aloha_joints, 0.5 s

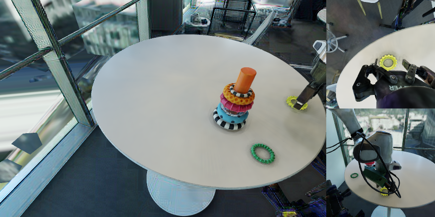R joints -7 15 -12 -144 7 158 -33, 438 -159 18, -1 -1 -100, -16 99 -1, 87. Camera 277 501 449, 61 -33 -72, -47 -88 1
[-0.122, 0.267, -0.201, -2.510, 0.131, 2.766, -0.579, 1.00]

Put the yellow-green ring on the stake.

[-0.147, 0.313, -0.174, -2.469, 0.181, 2.771, -0.619, 1.00]
